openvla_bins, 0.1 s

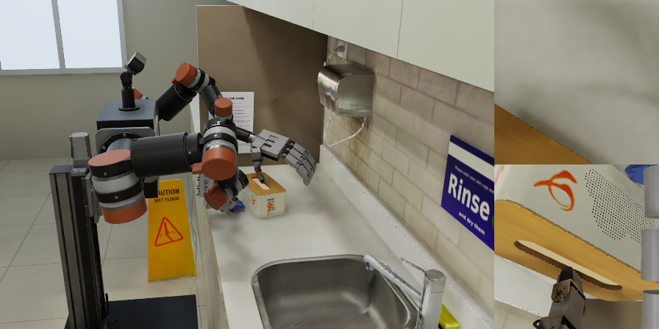R -54 119 1846, 82 17 55, 42 48 -77, 23, tips -98 -68 134, -94 -104 131, -67 -117 125, -42 -134 123. L 116 46 1964, 11 74 66, 99 -9 -7, 145, tips -104 35 147, -158 206 126, -126 220 127, -95 235 126. Camera 840, 0 -94 -34

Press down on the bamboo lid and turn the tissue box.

128 127 128 129 127 127 45 128 128 128 128 128 128 128 128 128 128 128 128 126 128 127 128 128 128 254 128 128 128 128 128 128 128 128 128 128 128 128
